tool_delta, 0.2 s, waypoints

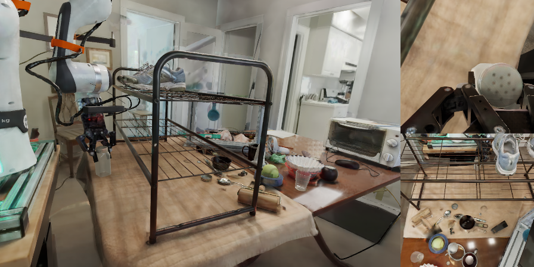R -340 288 745, 32 91 -26, -62 -1 -79, 46. Camera 358, 1 23 97, 100 -7 0

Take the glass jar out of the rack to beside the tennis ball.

R509523450499518504460
